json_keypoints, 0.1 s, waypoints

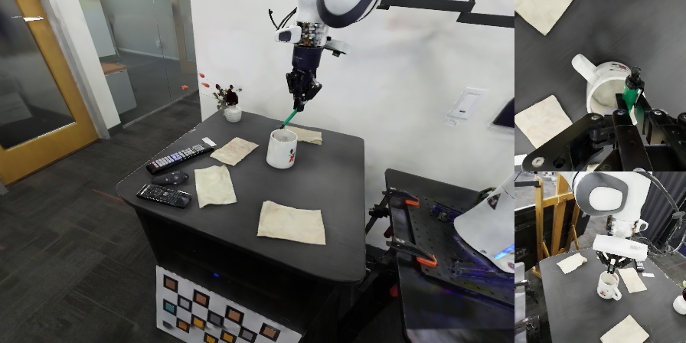R 547 -131 197, -3 -4 -100, -78 62 0, 14. Camera 449 521 452, 24 -74 -63, -93 -36 6
{"arm": {"points": [551.0, -126.3, 317.2, 560.7, -141.8, 197.4, 533.8, -120.6, 197.4]}}

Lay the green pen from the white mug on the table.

{"arm": {"points": [528.0, -125.5, 316.7, 532.1, -136.2, 196.8, 516.1, -123.4, 196.9]}}
